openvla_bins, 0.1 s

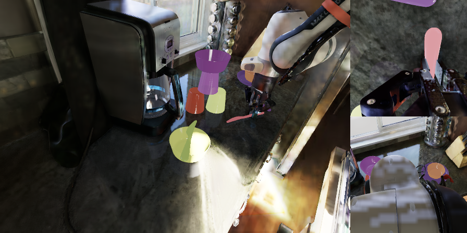R 300 -13 714, -3 79 61, 36 58 -73, 17. Camera 430, 2 -79 -61

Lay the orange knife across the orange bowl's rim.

128 127 127 128 128 128 0
